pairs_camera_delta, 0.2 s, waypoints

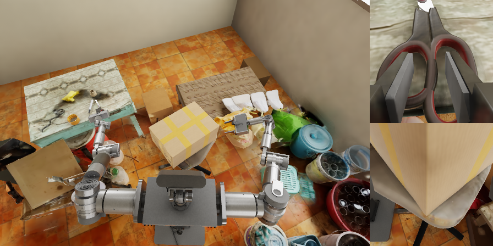R 314 34 1456, -86 22 45, 4 -87 50, 79. L -723 -91 1650, -30 -32 90, 92 -33 20, 22. Camera 1440, 2 -48 -88

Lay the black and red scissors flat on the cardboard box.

R: position x=-3 y=+3 z=+2 rotation rx=-0.3 ry=+0.3 rz=+0.0 grip=+1 | L: position x=+0 y=+1 z=+2 rotation rx=+0.0 ry=+0.1 rz=+0.2 grip=-1
